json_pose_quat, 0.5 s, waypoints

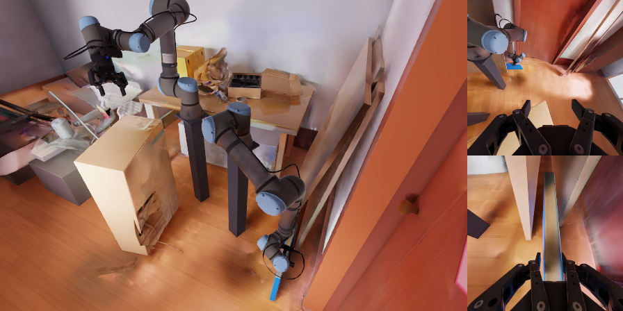R -4 -638 158, 53 24 -81, 39 -92 -1, 44. L -471 33 1133, -14 -63 -76, -91 -21 35, 88. Camera -721 -981 1541, 53 58 -62, 74 -67 0
{"right": {"position": [-0.004, -0.638, 0.158], "rotation": [0.066, -0.933, -0.189, -0.298], "gripper": 0.044}, "left": {"position": [-0.471, 0.033, 1.133], "rotation": [0.318, 0.768, -0.540, 0.132], "gripper": 0.088}}

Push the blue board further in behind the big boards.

{"right": {"position": [-0.018, -0.644, 0.187], "rotation": [0.064, -0.934, -0.190, -0.296], "gripper": 0.061}, "left": {"rotation": [0.320, 0.768, -0.539, 0.131]}}
